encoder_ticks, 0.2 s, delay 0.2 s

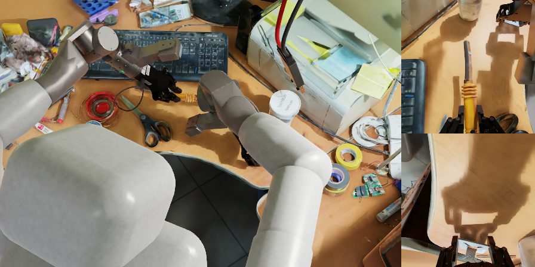R joints 80 -5 -123 -47 10 45 72, 488 -95 10, 6 -42 -91, 99 15 0, 46. L joints -43 36 43 -68 -7 22 -65, 537 153 70, 20 -64 -75, -96 -29 0, 19. Camera -113 -193 1168, 45 19 -87, 39 -92 0
2955,1994,644,1515,2164,2563,2862,46,1564,2456,2532,1278,1964,2296,1311,19

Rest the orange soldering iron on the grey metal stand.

2954,1984,625,1528,2182,2559,2849,62,1563,2458,2535,1277,1960,2296,1314,7
